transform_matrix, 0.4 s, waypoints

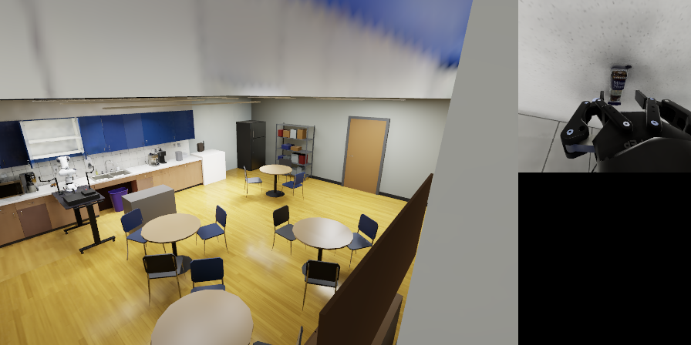R 558 -104 52, 36 32 -88, -66 75 0, 67. Camera -5856 957 1906, 64 -71 -30, -74 -67 0
matrix: -0.663 -0.656 0.360 0.558 -0.574 0.754 0.318 -0.104 -0.480 0.004 -0.877 0.052; gripper: 0.067

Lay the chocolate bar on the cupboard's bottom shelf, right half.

matrix: -0.676 -0.627 0.386 0.584 -0.543 0.779 0.314 -0.080 -0.498 0.003 -0.867 0.003; gripper: 0.068
